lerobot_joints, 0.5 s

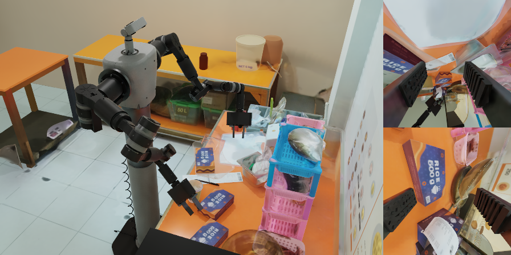R joints -4 62 -41 -109 20 80 41, 511 -451 166, 74 -26 -61, 58 -21 79, 79. L joints -115 -79 128 -100 -43 82 -134, 561 181 161, 14 -56 -82, 99 3 16, 50. Camera 861 -1478 1359, -28 78 -56, 94 34 0
{"right_j1.pos": -3.6, "right_j2.pos": 62.1, "right_j3.pos": -40.8, "right_j4.pos": -109.4, "right_j5.pos": 20.1, "right_j6.pos": 79.9, "right_j7.pos": 41.2, "right_grip.pos": 99, "left_j1.pos": -114.7, "left_j2.pos": -78.9, "left_j3.pos": 128.0, "left_j4.pos": -100.1, "left_j5.pos": -43.4, "left_j6.pos": 81.9, "left_j7.pos": -134.2, "left_grip.pos": 62}

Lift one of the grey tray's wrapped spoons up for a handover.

{"right_j1.pos": -3.9, "right_j2.pos": 62.3, "right_j3.pos": -40.8, "right_j4.pos": -109.1, "right_j5.pos": 20.1, "right_j6.pos": 80.2, "right_j7.pos": 41.2, "right_grip.pos": 100, "left_j1.pos": -123.1, "left_j2.pos": -67.5, "left_j3.pos": 119.0, "left_j4.pos": -92.5, "left_j5.pos": -38.3, "left_j6.pos": 106.1, "left_j7.pos": -119.6, "left_grip.pos": 62}
